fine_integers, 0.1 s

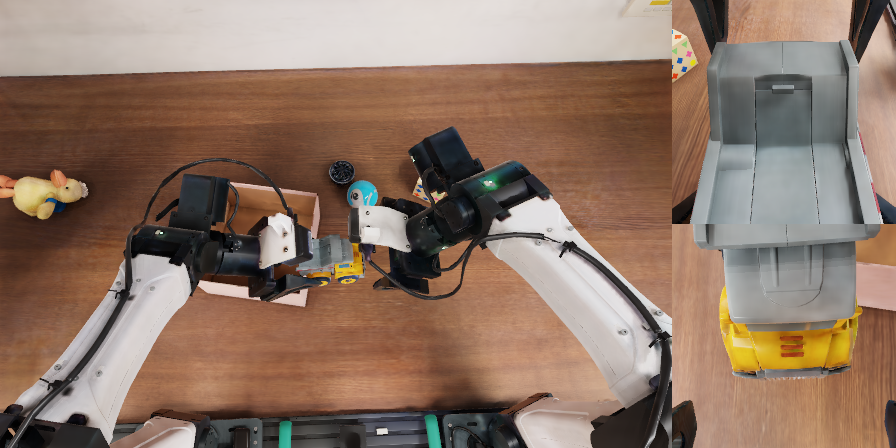R 255 -44 169, -4 55 -84, 100 0 -5, 87. L 251 57 162, 4 -85 -53, -100 -7 4, 61. Camera 67 27 788, 37 -1 -93, -4 -100 0
25484,-4372,16874,-18904,-18605,-5123,8738,25120,5744,16221,16745,-15322,8898,6114

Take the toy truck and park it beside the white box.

27767,-9047,16763,-20145,-17579,-5567,8836,26638,12778,16298,18332,-13978,10173,5080
